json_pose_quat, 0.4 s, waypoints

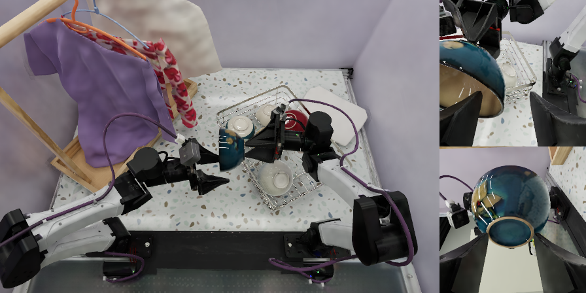R 223 -83 250, 14 99 -5, -2 -5 -100, 60. L 154 -10 256, 20 -98 1, -98 -20 7, 61. Camera -164 0 952, 48 0 -87, 0 -100 0
{"right": {"position": [0.223, -0.083, 0.250], "rotation": [0.687, -0.723, 0.056, -0.044], "gripper": 0.060}, "left": {"position": [0.154, -0.010, 0.256], "rotation": [0.468, 0.558, -0.426, 0.536], "gripper": 0.061}}

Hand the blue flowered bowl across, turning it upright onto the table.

{"right": {"rotation": [0.687, -0.723, 0.057, -0.044], "gripper": 0.020}, "left": {"position": [0.154, -0.007, 0.254], "rotation": [0.479, 0.550, -0.429, 0.533], "gripper": 0.022}}
